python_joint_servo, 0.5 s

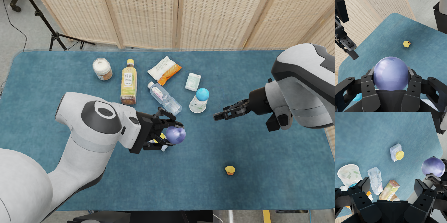R joints -12 -3 5 -139 49 113 60, 436 -149 211, -9 70 -71, -59 54 61, 78. L joints -7 -14 -10 -158 -83 126 132, 354 -6 205, 4 -83 -56, -77 34 -55, 49. Camera 174 5 842, 37 3 -93, 10 -99 1
right.servo_j([-0.203, -0.047, 0.088, -2.430, 0.858, 1.977, 1.056])
right.gripper.move(0.078)
left.servo_j([-0.120, -0.251, -0.168, -2.757, -1.451, 2.195, 2.302])
left.gripper.move(0.049)

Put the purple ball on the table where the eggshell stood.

right.servo_j([-0.099, 0.037, 0.200, -2.321, 0.546, 2.272, 1.405])
left.servo_j([-0.051, -0.329, -0.152, -2.835, -1.152, 2.239, 2.277])
left.gripper.move(0.009)
